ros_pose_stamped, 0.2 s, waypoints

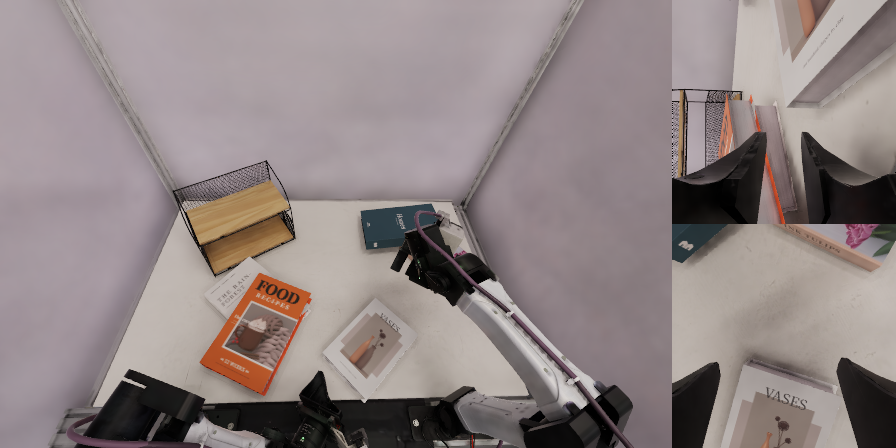R 304 -237 207, 65 -24 -72, -46 -88 -13, 88. L 78 5 79, 83 -49 -25, -37 -17 -91, 29. Camera -68 1 836, 64 -4 -77, -2 -100 3
right_pose: {position: {x: 0.3038, y: -0.2367, z: 0.2074}, orientation: {x: 0.894, y: -0.243, z: 0.374, w: 0.030}}
right_gripper: {position: 0.0876}
left_pose: {position: {x: 0.0779, y: 0.0047, z: 0.0789}, orientation: {x: -0.501, y: 0.611, z: -0.576, w: 0.211}}
left_gripper: {position: 0.0286}

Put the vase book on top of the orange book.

right_pose: {position: {x: 0.3035, y: -0.2368, z: 0.2078}, orientation: {x: 0.896, y: -0.240, z: 0.372, w: 0.034}}
left_pose: {position: {x: 0.0691, y: -0.0188, z: 0.0662}, orientation: {x: -0.376, y: 0.684, z: -0.582, w: 0.229}}
left_gripper: {position: 0.0280}
